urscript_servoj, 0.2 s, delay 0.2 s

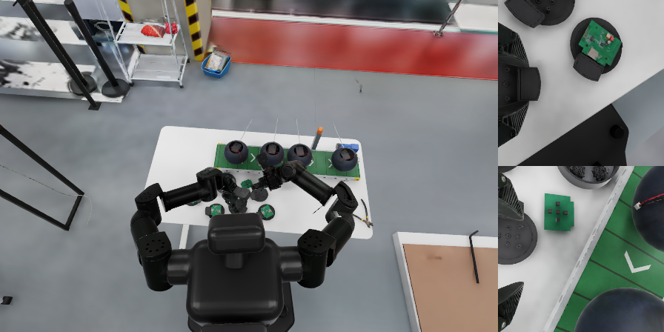R joints -56 -40 66 -93 -107 57 -50, 477 -125 58, 32 13 -94, 38 -93 -1, 76. L joints -59 29 -86 -92 0 22 -64, 357 -19 19, -24 -35 -91, -83 56 0, 43. Camera -147 -27 1395, 48 -2 -88, -2 -100 1
servoj([-0.9758, -0.6984, 1.1495, -1.6178, -1.8730, 0.9959, -0.8710]) # right
rq_move(52) # right
servoj([-1.0276, 0.5066, -1.5018, -1.6092, 0.0076, 0.3829, -1.1256]) # left
rq_move(140) # left

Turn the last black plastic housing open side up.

servoj([-0.9581, -0.6939, 1.1196, -1.6124, -1.8599, 1.0133, -0.8766]) # right
servoj([-1.0253, 0.5050, -1.5041, -1.6073, 0.0062, 0.3795, -1.1228]) # left
rq_move(160) # left
